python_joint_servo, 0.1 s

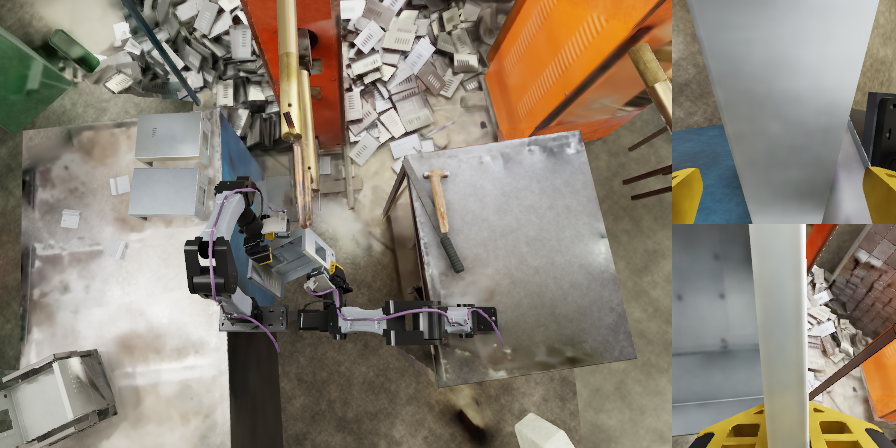R joints 90 121 68 -22 69 48, 153 75 53, 94 9 -34, 24 -88 41, 10. L joints -1 105 67 -82 19 85, 205 254 68, -47 -33 -82, -85 -8 52, 79. Camera 23 -6 1257, 21 5 -98, 0 -100 -5
right.servo_j([1.579, 2.109, 1.182, -0.385, 1.210, 0.845])
right.gripper.move(0.010)
left.servo_j([-0.009, 1.836, 1.175, -1.430, 0.336, 1.483])
left.gripper.move(0.079)

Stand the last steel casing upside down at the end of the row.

right.servo_j([1.579, 2.109, 1.182, -0.385, 1.208, 0.845])
right.gripper.move(0.000)
left.servo_j([-0.019, 1.814, 1.121, -1.376, 0.357, 1.466])
left.gripper.move(0.080)
